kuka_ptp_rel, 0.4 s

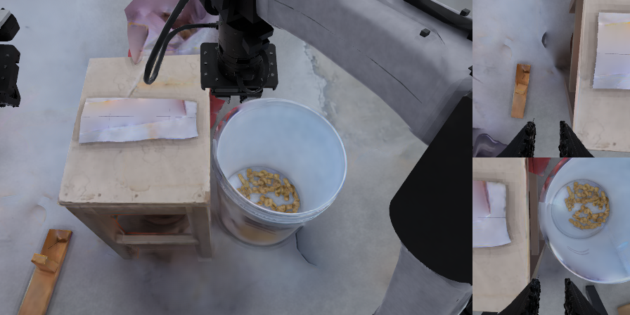R joints 25 112 102 -69 6 29, 382 -71 136, 20 -2 -98, -9 -100 1, 20. L joints 5 108 96 -66 1 10, 403 268 135, 20 1 -98, -8 -100 -3, 19. Camera 54 0 553, 46 -12 -88, -13 -99 7

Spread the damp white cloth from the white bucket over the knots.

R: PTP_REL {A1 -0.01, A2 0.07, A3 0.06, A4 -0.05, A5 0.00, A6 0.00}
R: GRIP(19.1)
L: PTP_REL {A1 0.01, A2 0.02, A3 -0.02, A4 -0.16, A5 0.04, A6 0.04}
L: GRIP(18.9)
